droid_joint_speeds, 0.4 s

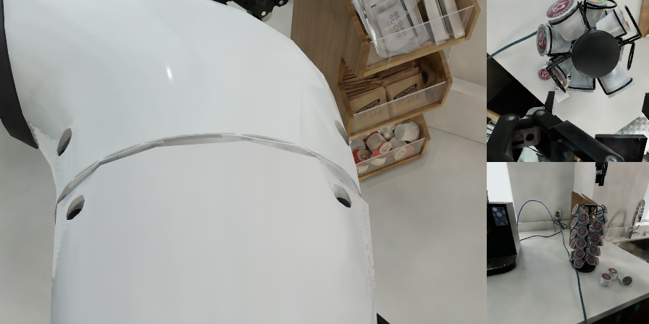R joints 6 6 6 -84 -1 89 159, 575 112 416, 0 -1 -100, 53 -85 1, 87. Camera 116 17 898, 57 8 -82, 15 -99 1

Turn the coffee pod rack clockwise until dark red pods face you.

[0.00, -0.09, 0.00, -0.08, 0.01, -0.01, -0.01, 0.01]
